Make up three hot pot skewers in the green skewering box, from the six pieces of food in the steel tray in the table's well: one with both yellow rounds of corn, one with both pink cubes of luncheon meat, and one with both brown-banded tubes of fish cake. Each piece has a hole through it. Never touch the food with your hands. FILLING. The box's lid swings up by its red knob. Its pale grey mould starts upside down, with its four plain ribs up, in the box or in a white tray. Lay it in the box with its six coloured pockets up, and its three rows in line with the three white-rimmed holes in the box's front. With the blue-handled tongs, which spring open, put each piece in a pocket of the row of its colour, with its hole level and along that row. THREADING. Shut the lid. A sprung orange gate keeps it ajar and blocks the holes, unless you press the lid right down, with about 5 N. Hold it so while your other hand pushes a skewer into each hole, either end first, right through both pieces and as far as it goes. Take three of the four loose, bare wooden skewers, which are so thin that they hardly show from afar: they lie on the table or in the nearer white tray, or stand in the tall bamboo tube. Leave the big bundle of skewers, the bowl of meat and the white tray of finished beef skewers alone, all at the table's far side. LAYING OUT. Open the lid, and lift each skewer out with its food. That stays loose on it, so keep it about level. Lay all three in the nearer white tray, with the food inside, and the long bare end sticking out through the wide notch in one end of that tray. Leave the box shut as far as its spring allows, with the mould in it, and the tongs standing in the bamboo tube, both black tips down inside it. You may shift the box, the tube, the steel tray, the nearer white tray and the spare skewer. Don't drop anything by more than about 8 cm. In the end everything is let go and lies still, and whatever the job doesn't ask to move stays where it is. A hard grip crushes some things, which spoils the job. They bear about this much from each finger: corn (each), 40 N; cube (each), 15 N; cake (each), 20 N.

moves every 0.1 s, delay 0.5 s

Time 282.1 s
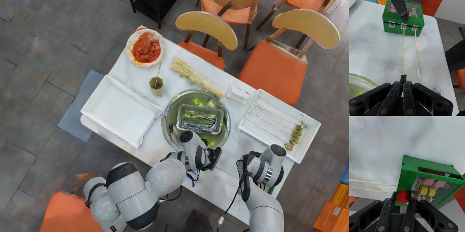C582 R603851207488586451597500477033e565713163 L556858230544580459454481414003e469712215

R500510496 L517509494
R500510496 L517509494
R500510496 L517509494
R500510496 L517509494
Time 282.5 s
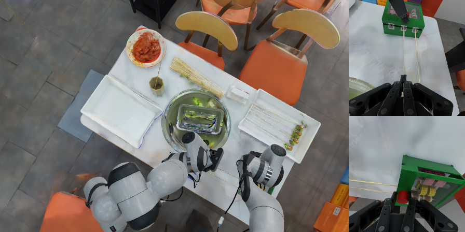C582 R603851207488586451597500477033e565713163 L558858229544580459454481414003e470713214

R500509496 L517509494
R500509496 L517509494
R500509496 L517509494
R500509496 L517508494
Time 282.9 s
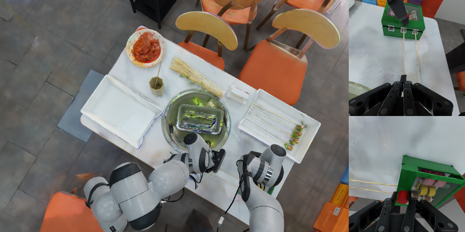C582 R603851207488586451597500477033e565713163 L560858227544580459454481414003e471714214

R500509496 L516508494
R500509496 L517508494
R500509496 L517509494
R500509496 L517509494
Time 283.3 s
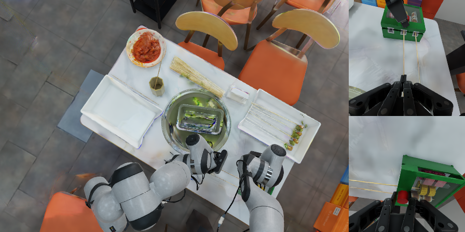C582 R603851207488586451597500477033e565713163 L563858226544580459454481414003e472714214

R500508496 L517509494
R500508496 L517508494
R500508496 L516508494
R500508496 L517508494
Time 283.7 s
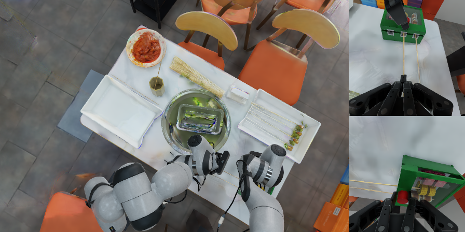C582 R603851207488586451597500477033e565713163 L565858225544580459454481413003e473715214

R500508496 L518508493
R500508496 L519508493
R500508496 L520508492
R500508496 L520508492
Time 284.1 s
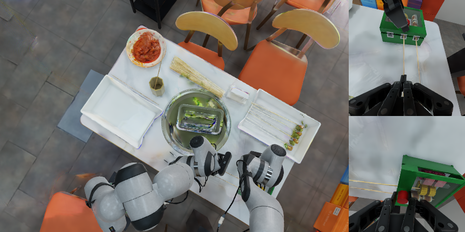C582 R603851207488586451597500477033e565713163 L567858224544580459454481413003e474715214

R500508496 L520508492
R500507496 L520507492
R500507496 L520507492
R500507496 L519507493
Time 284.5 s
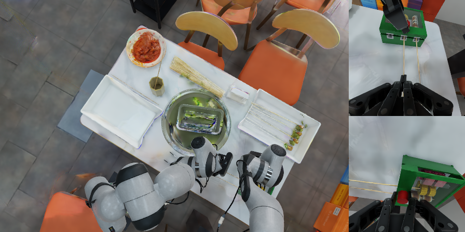C582 R603851207488586451597500477033e565713163 L569858223544580459454481413003e475716214

R500508496 L520507492
R500508496 L520507492
R500508496 L519507493
R500509496 L518507493
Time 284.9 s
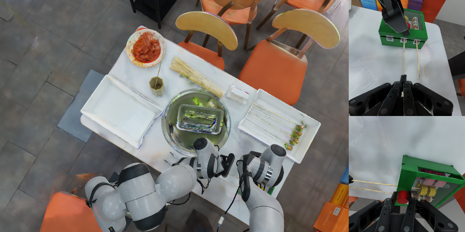C582 R603851207488586451597500477033e565713163 L572858222544580459454481413003e476717213

R500509496 L518507493
R500509496 L517506494
R500510496 L517506494
R500510496 L518506494
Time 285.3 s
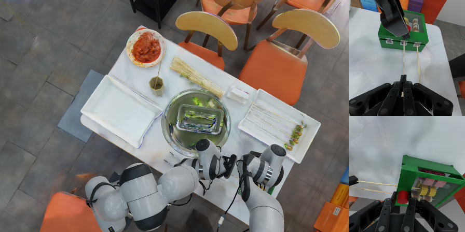C582 R603851207488586451597500477033e565713163 L574858220544580459454480413003e477718213

R500510496 L518506494
R500511496 L519506493
R500511496 L521506491
R500511496 L523506490
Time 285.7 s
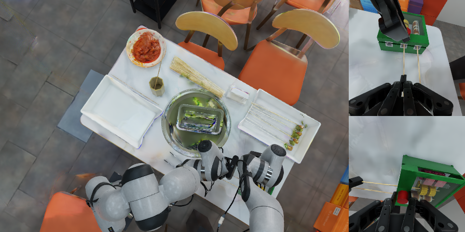C582 R603851207488586451597500477033e565713163 L577858219544580459455480413003e478718213

R500512496 L523506490
R500513496 L500500500500500500498
R500513496
R500514496
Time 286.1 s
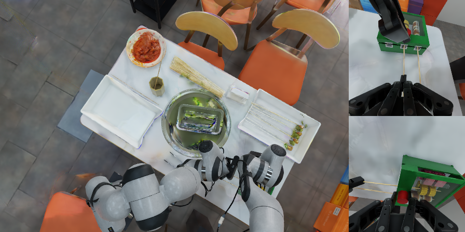C582 R603851207488586451597500477033e565713163 L578858219544580459455480413003e479719213

R500514496
R500515496 L500500500500500500514
R500515496 L500500500500500500514
R500515496 L500500500500500500514
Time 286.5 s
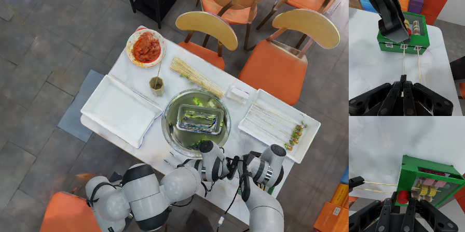C582 R603851207488586451597500477033e565713163 L578858219544580459455481413003e479719213

R500515496
R500515496 L499502502
R500515496 L499502502
R500515496 L499502501
R500515496 L499502500
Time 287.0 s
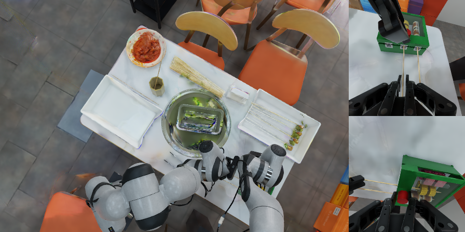C582 R603851207488586451597500477033e565713163 L578858219544580459455480413016e478719213

R500516496 L499502500
R500516496 L499502500
R500516496 L499502500
R500516496 L495494502
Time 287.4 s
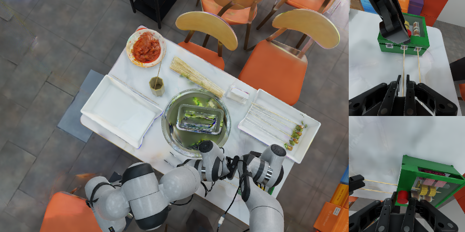C582 R603851207488586451597500477033e565713163 L578858219544580459455480413017e478719214

R500516496 L491486504
R500516496 L478472510501501502500
R500516496 L467459513502502503500
R500516496 L449455517505506507500
